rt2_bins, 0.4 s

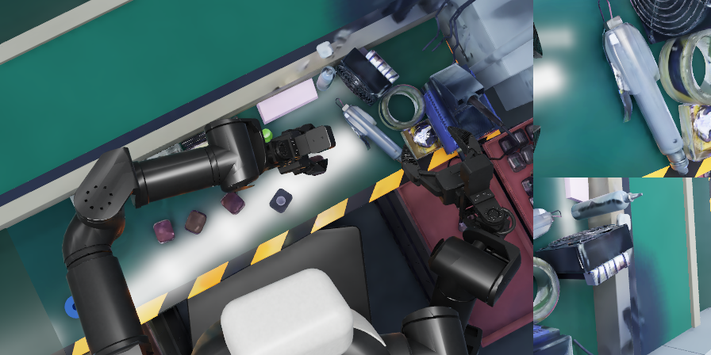R 377 -337 208, 78 22 -58, 27 -96 0, 92. L 386 -137 54, 10 -56 -82, -98 -18 1, 54. Camera 263 4 1422, 5 -1 -100, -11 -99 0

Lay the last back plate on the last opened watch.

0 128 128 128 128 128 128 0 105 138 118 156 132 129 103
